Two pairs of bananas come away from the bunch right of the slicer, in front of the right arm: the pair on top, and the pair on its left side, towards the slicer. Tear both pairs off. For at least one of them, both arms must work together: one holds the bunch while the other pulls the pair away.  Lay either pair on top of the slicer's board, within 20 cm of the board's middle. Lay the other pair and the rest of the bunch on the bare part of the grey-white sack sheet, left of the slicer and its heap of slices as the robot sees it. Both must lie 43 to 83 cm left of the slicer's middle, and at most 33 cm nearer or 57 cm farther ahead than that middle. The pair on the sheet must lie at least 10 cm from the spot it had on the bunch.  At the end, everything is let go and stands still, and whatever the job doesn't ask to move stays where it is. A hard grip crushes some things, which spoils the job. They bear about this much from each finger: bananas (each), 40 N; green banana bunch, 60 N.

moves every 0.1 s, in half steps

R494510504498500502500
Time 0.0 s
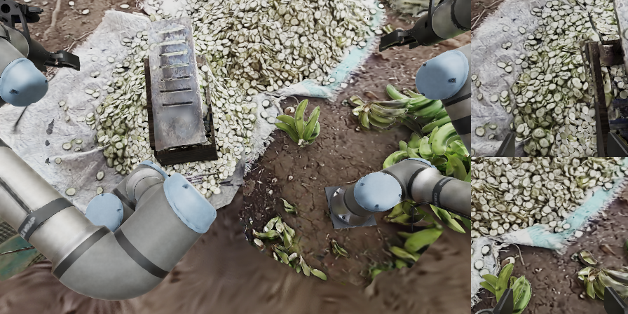C567 R613637398494587549600501510088 L375635379494587549600503506088

R479538515494500506500
R455584528489502514500
R430638541481504523500
R408692544473506531500
R393740538464510540500
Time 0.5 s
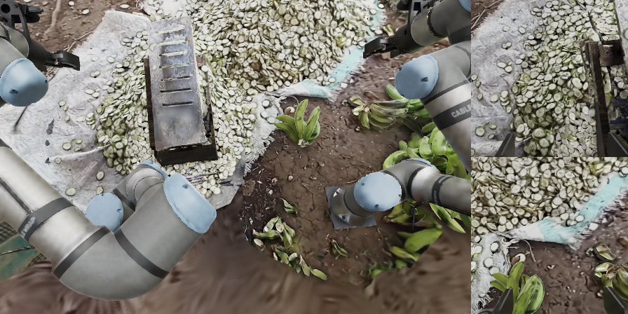C567 R605651402487590542599510508088 L375635379494587549600503506088

R415698525469508531500
R412722506465510535500
R413742482462512540500
R433694477467510533500
R432714453462512538500
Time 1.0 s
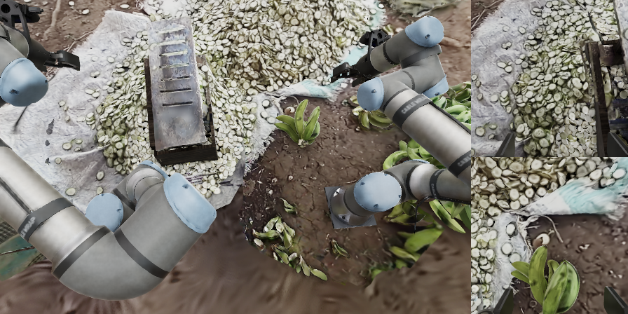C567 R592682404473592528596528500088 L375635379494587549600503506088

R435720423458514540500
R438728392452516544500
R452676406461514536500
R459660390461514536500
R465638379463516534500
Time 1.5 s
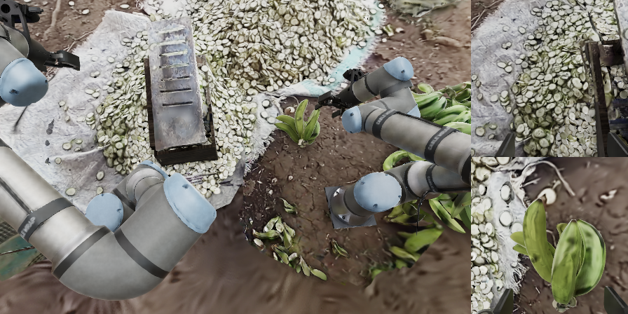C567 R583715390455589510587546484088 L375635379494587549600503506088

R469620373463514532500
R475600379465514527500
R482570403473510521500
R489544434483508515500
R492524462490504508500
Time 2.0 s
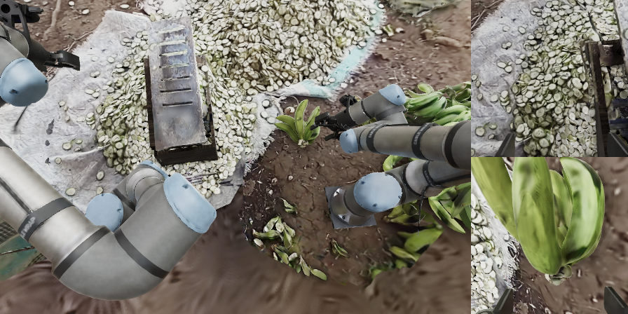C567 R579729375444583499579554471088 L375635379494587549600503506088

R497512480494502504500
R498504490
R500502496
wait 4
L508504502
L530512509498502498500
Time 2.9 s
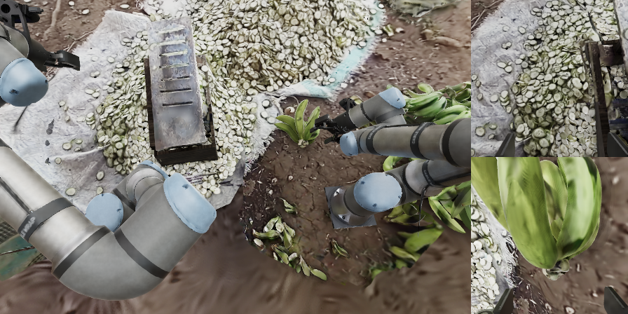C567 R579730373443582498578554469088 L375635379494587549600503506088

L563524517496506494500
L601538526494508490500
L639552528492512488500
L673564525490514488500
L697570518488514488500
